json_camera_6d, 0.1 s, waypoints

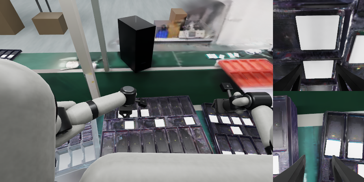R 422 86 709, -3 21 98, 100 2 2, 41. L -66 120 759, -12 68 72, 7 73 -68, 52. Base. Camera 656, 2 -69 -73
{"right": {"position": [0.422, 0.086, 0.709], "rotation": [0.014, -0.978, 0.209, 1.000, 0.019, 0.022], "gripper": 0.041}, "left": {"position": [-0.066, 0.120, 0.759], "rotation": [0.991, 0.031, 0.130, 0.066, 0.728, -0.682], "gripper": 0.052}, "base": [0.000, 0.000, 0.000]}

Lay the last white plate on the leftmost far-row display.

{"right": {"position": [0.423, 0.087, 0.709], "rotation": [0.012, -0.976, 0.218, 0.999, 0.018, 0.028], "gripper": 0.042}, "left": {"position": [-0.075, 0.099, 0.724], "rotation": [0.990, 0.021, 0.139, 0.080, 0.727, -0.682], "gripper": 0.052}, "base": [0.000, 0.000, 0.000]}
